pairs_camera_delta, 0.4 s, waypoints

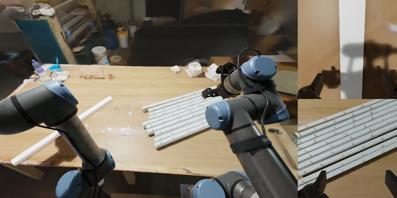R 328 -8 676, 3 26 96, 100 2 -3, 88. L -619 165 1036, 1 70 71, 75 46 -47, 88. Camera 913, -1 -70 -71

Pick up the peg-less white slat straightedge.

L: position x=+1 y=+27 z=+26 rotation rx=-0.1 ry=+0.0 rz=+0.1 grip=-16
